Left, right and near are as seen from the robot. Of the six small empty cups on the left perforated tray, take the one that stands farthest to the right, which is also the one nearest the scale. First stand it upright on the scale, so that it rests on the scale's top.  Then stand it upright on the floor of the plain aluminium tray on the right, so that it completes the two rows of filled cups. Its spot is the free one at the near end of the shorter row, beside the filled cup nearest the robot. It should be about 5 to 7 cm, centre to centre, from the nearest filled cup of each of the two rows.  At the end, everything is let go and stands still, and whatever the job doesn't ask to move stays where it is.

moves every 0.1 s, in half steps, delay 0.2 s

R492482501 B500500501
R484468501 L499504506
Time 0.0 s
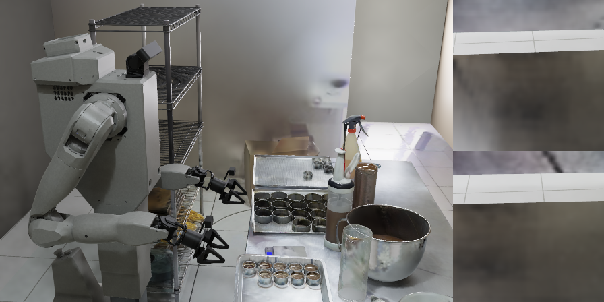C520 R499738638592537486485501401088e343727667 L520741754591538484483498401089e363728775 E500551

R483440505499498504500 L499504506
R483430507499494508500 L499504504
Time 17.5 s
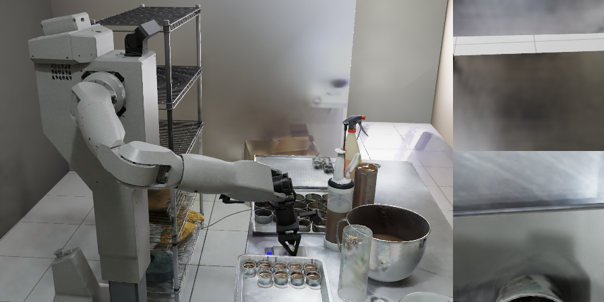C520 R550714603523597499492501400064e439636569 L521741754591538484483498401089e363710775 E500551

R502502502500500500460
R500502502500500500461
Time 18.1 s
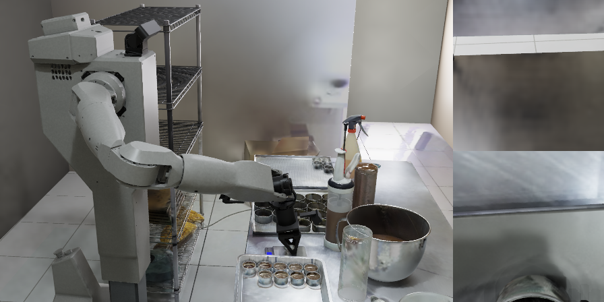C520 R550714603523597499492501400040e439636569 L521741754591538484483498401089e363710775 E500551

R491448491
R483428484
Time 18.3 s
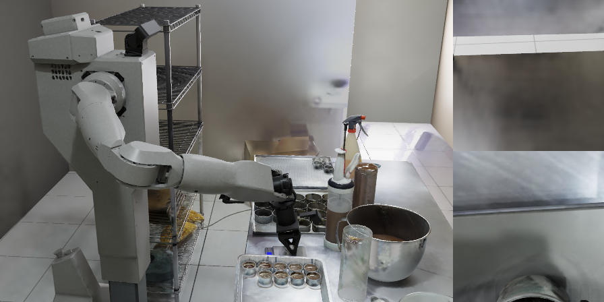C520 R550714604523597498491500400040e439636569 L521741754591538484483498401089e363710775 E500551

R453438457
R424458433
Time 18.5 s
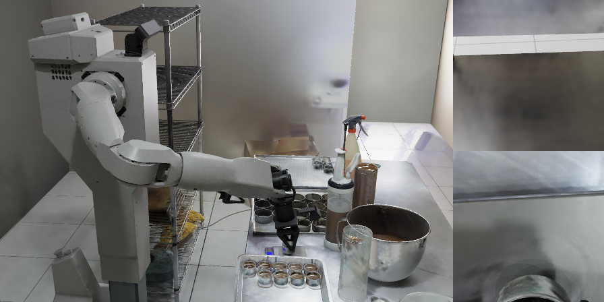C520 R548710604522598499492501400040e437634568 L521741754591538484483498401089e363710775 E500551

R397482415
R388488404
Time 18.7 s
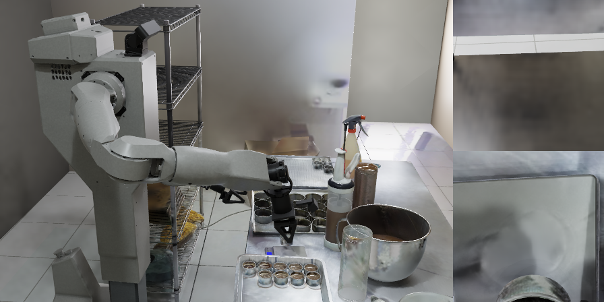C520 R545703602523597500492501400040e432630565 L520741755591538484483498401089e363710775 E500551

R396488409
R404484420
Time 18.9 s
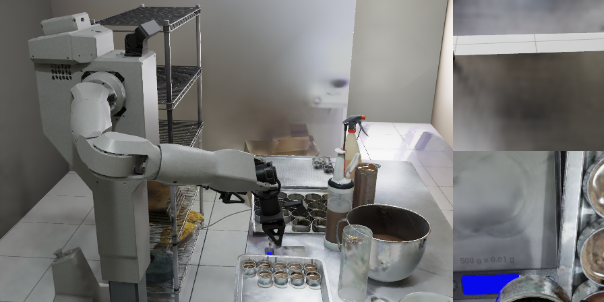C520 R537702597523597500493501400040e425627562 L520741755591538484484498401089e363710775 E500551

R435490423
R454502428e435492488
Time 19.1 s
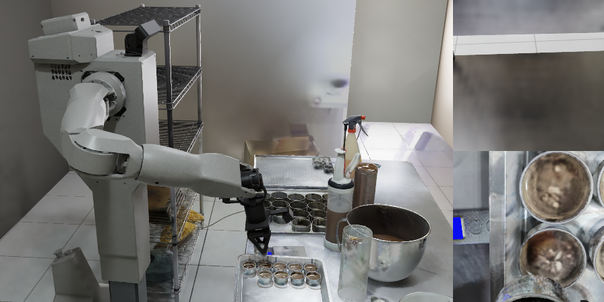C520 R524704586521598499492501400040e412623558 L520741755591538484483498401089e363710775 E500551

R478514437
R492524451
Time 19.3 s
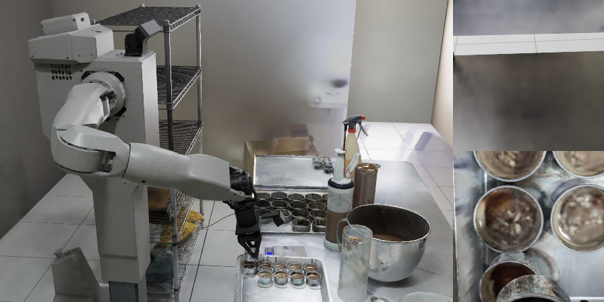C520 R518704580523597499492501400040e405621556 L520741755591538484483498401089e363710775 E500551

R495528470
R495522483
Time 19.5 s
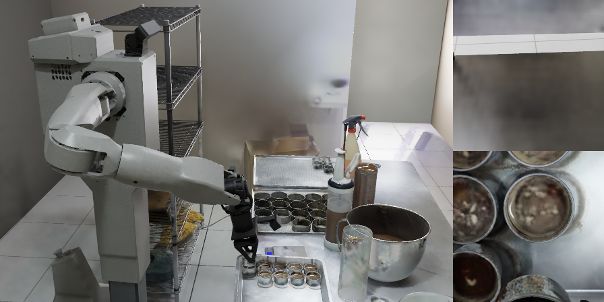C520 R517704573524597499491501400040e402621556 L520741755591538484483498401089e363710775 E500551

R499512492
R498506498
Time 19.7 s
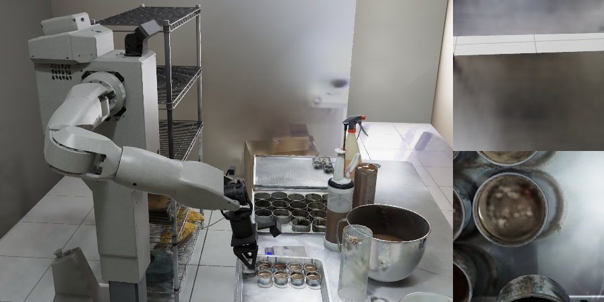C520 R516707571524597498491501400040e402621556 L520741755591538484483498401089e363710775 E500551

R498504498
hold
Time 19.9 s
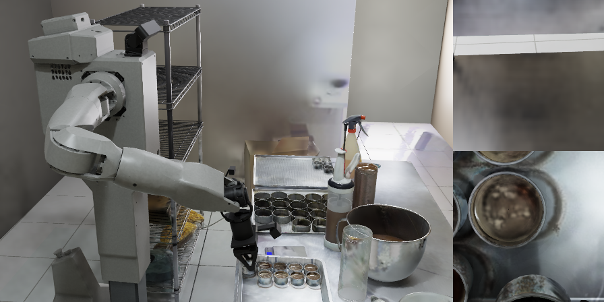C520 R516707570524597499491501400040e402622556 L520741755591538484483498401089e363710775 E500551

R498504498
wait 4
R497516496
R495526493
R494540491
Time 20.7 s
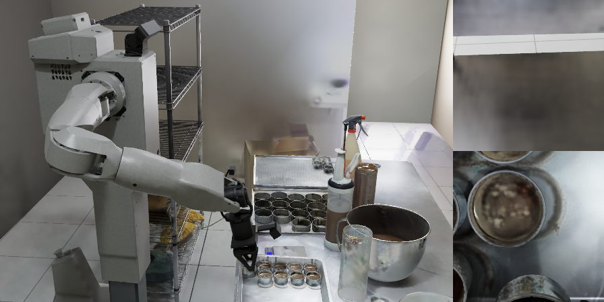C520 R516707570523597499492501400040e402622556 L520741755591538484483498401089e363710775 E500551

R497544494
R500540498e501530504
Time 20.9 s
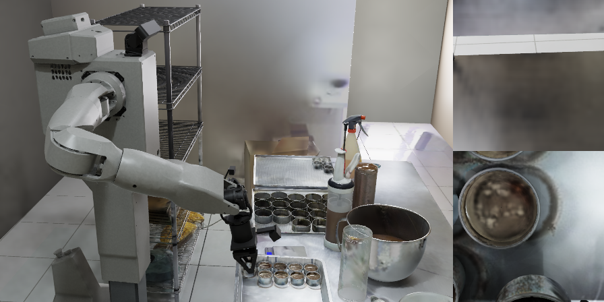C520 R516709569523597499492501400040e402622556 L520741755591538484483498401089e363710775 E500551

R501534504e499534504
R498530502e496532503
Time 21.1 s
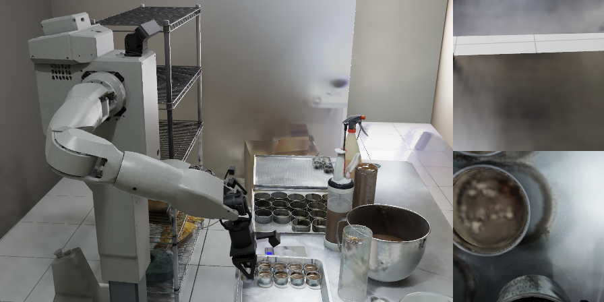C520 R516712568523597499492501400040e402623556 L520741755591538484483498401089e363710775 E500551

R490538500e496530503
R484536501
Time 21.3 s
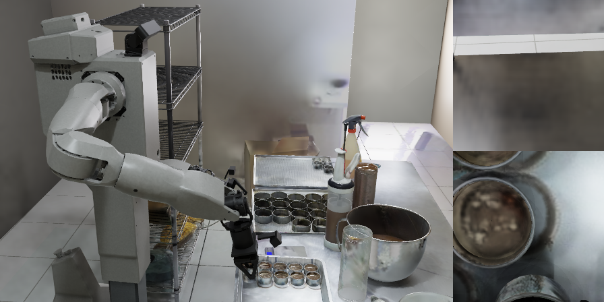C520 R517713569525597499492501400040e403625556 L520741755591538484483498401089e363710775 E500551

R484528503
R492514501
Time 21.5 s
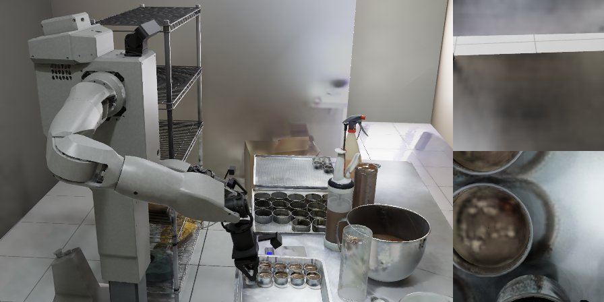C520 R517715569525597499492501400040e402627556 L520741755591538484483498401089e363710775 E500551

R500504500
hold
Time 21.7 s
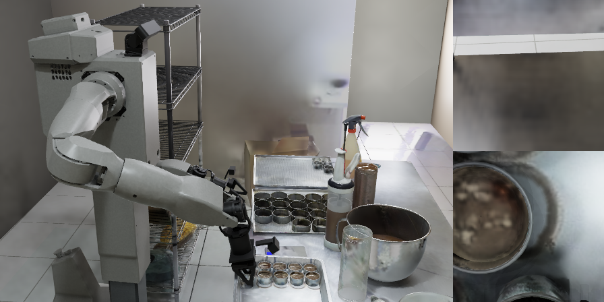C520 R515718569523597499491501400040e402628556 L520741755591538484483498401089e363710775 E500551

hold
hold
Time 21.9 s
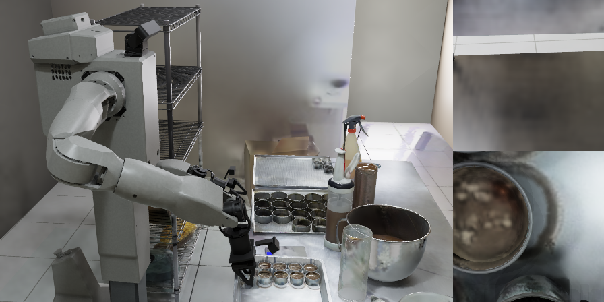C520 R515718569523597499491501400040e402628556 L520741755591538484483498401089e363710775 E500551

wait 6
R500504500500500500518
R500504500500500500518
R500504502500500500517
hold
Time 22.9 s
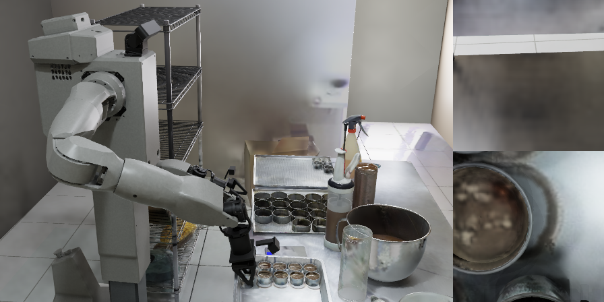C520 R515718569523597499491501400040e402628556 L520741755591538484483498401089e363710775 E500551

hold
hold
